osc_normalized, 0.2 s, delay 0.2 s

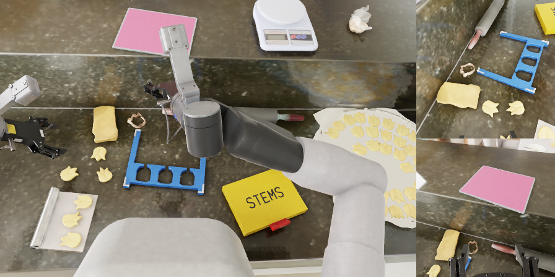R 532 18 284, 84 23 -49, 26 -97 -1, 70. L 485 290 127, 33 -58 -74, -92 -38 -11, 70. Camera -7 11 846, 56 -11 -82, -6 -99 9

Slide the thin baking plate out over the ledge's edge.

[0.110, 0.047, 0.007, 0.001, -0.004, 0.002, -1.00, -0.036, 0.041, -0.012, 0.057, 0.040, -0.109, -1.00]
